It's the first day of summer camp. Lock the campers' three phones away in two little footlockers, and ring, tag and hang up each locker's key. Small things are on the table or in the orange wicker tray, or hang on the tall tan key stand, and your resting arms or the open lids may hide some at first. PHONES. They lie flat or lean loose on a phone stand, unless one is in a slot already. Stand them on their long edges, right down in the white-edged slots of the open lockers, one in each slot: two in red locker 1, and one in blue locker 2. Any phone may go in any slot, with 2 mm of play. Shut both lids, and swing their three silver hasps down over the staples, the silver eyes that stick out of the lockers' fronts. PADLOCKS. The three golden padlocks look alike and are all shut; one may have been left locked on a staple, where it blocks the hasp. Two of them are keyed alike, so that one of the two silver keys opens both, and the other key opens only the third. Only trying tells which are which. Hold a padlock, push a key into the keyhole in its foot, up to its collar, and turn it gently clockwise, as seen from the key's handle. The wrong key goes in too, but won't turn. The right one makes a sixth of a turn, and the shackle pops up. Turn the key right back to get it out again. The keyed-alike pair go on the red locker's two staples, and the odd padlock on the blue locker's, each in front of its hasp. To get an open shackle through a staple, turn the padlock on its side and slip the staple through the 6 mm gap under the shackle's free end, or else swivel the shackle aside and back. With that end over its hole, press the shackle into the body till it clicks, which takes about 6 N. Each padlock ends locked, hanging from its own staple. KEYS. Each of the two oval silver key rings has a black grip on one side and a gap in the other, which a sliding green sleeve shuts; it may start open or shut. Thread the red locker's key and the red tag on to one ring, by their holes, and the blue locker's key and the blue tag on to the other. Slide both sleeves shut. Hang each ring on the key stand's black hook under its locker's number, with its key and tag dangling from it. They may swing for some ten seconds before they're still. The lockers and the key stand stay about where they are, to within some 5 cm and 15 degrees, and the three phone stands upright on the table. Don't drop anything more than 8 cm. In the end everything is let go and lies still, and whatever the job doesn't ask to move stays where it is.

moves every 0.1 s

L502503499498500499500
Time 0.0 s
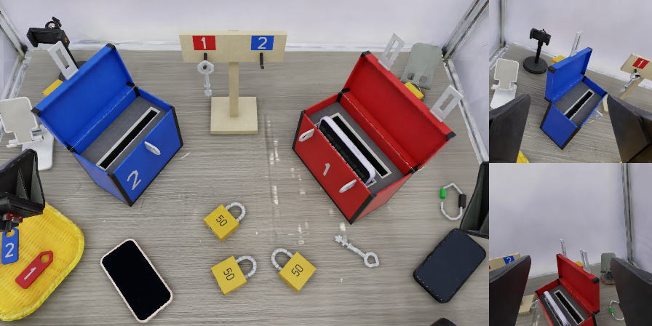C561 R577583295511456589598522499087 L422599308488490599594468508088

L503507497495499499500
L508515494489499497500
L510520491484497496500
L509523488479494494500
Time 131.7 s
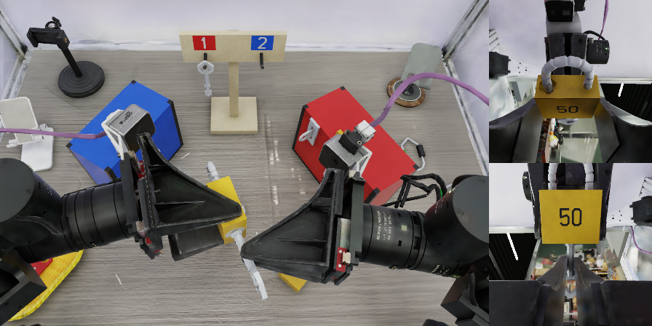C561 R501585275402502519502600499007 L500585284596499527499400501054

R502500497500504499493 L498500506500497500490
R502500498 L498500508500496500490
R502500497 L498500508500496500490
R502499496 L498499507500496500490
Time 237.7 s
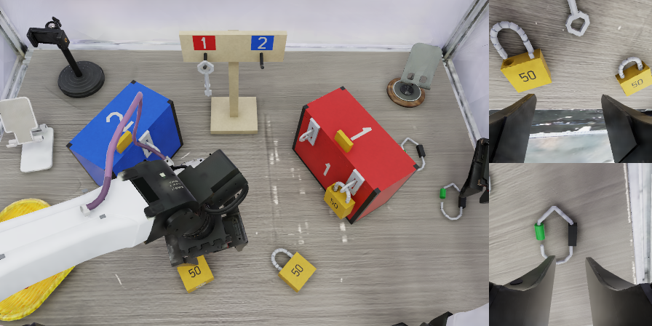C561 R619666325508597524595500469032 L488659294514598515594483528074

L469506478475482508500
L472509479477484508500
L480509481482488507500
L485514483485492507500
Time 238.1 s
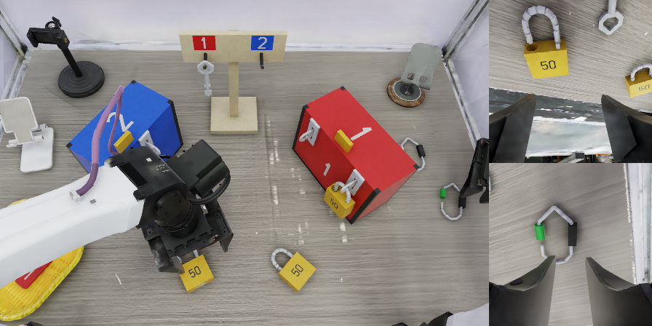C561 R619666325508597524595500469032 L483658292510599503590489543074

L487518484488495507500
L488521486489496507500
L487524486489496507500
L488523488490497506500
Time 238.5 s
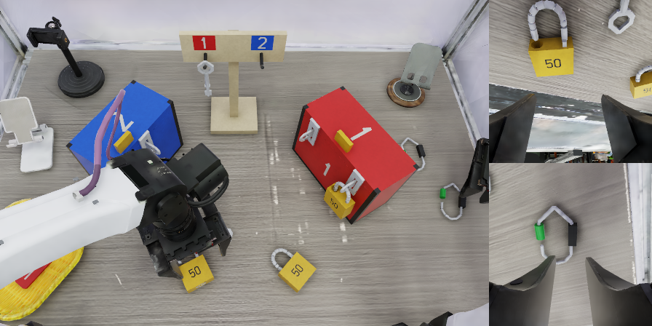C561 R619666325508597524595500469032 L482660290509600500589492545074

L490522490491497506500
L492522491492497505500
L492522492492498505500
L492520491492498505500
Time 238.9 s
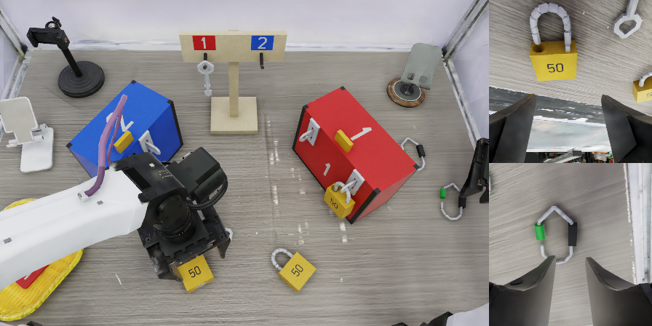C561 R619666325508597524595500469032 L482662290509600499588493546074

L492517492493498505500
L492515492493498505500
L491515491493498506500
L490515491493498506500
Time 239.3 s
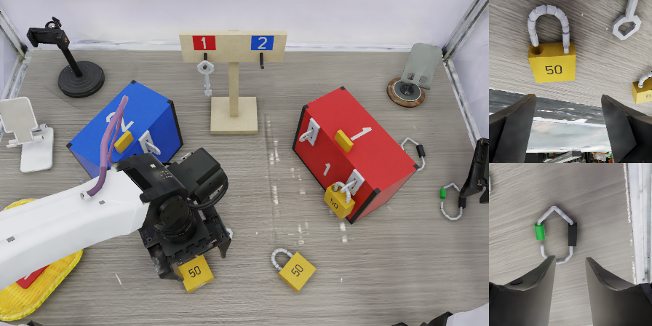C561 R619666325508597524595500469032 L482663290509600499588492546074

L490515491493498506500
L491513491493499505500
L494507494495499504500
L496502496497499502500
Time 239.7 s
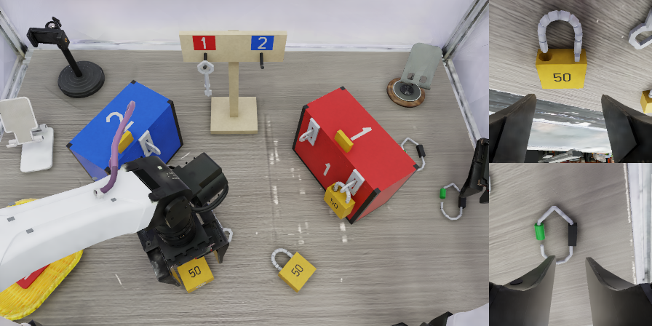C561 R619666325508597524595500469032 L480667288505600494588498548074

L498499498
L498498498
L498498499
L499499499
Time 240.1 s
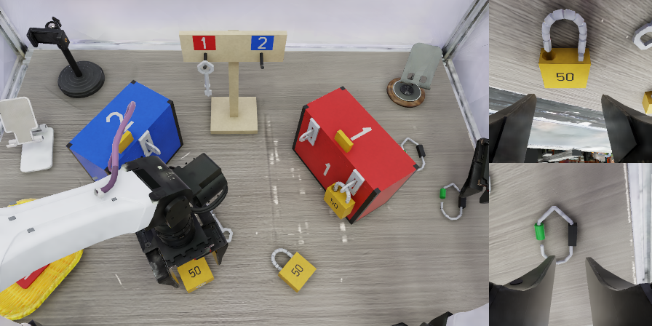C561 R619666325508597524595500469032 L480667288505600493588499548074

hold
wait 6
L501504500
L501509500
L501514499
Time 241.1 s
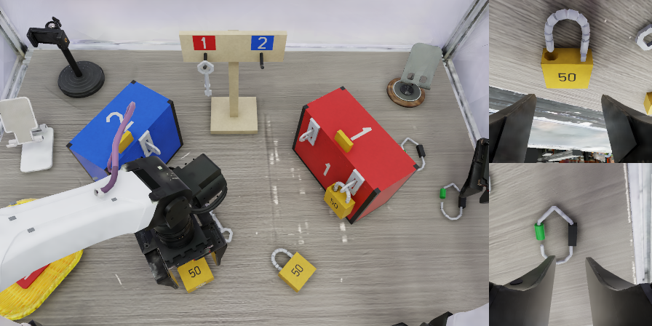C561 R619666325508597524595500469032 L479667288504600492588500548074

L501519499
L503520500
L504519501
L505517501
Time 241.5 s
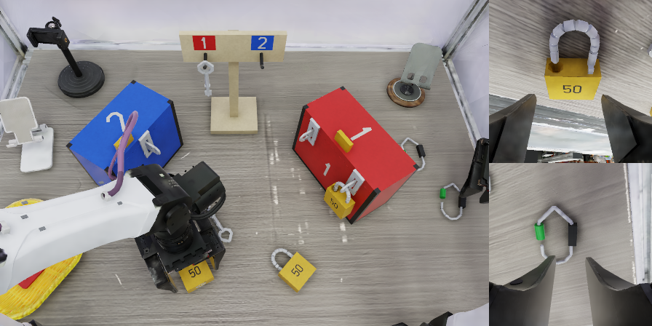C561 R619666325508597524595500469032 L478672287503600492587501549074

L505515501
L505515501
L504515501
L504513501
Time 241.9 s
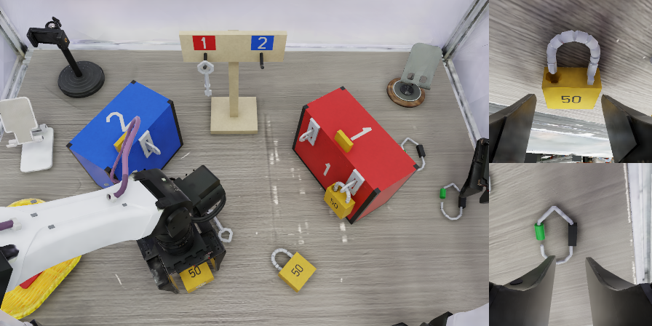C561 R619666325508597524595500469032 L479675287504600492587501549074

L503510501
L504507501
L503506500
L503506499
